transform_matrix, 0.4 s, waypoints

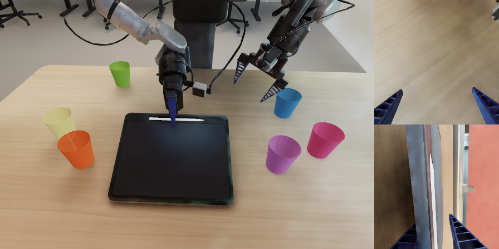R 512 -60 72, 91 18 -37, 38 0 93, 38. L 353 167 94, 14 -42 -90, -53 -80 29, 102. Camera 979 -6 497, -74 -3 -67, -5 100 1
right matrix: -0.168 0.375 0.912 0.512 0.984 0.004 0.179 -0.060 0.064 0.927 -0.370 0.072; gripper: 0.038
left matrix: 0.838 -0.528 0.136 0.353 -0.433 -0.797 -0.422 0.167 0.331 0.295 -0.897 0.094; gripper: 0.102

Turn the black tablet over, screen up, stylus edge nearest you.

right matrix: -0.161 0.375 0.913 0.511 0.985 0.004 0.172 -0.061 0.061 0.927 -0.370 0.052; gripper: 0.073
left matrix: 0.837 -0.530 0.137 0.353 -0.434 -0.795 -0.423 0.167 0.333 0.295 -0.896 0.094; gripper: 0.103
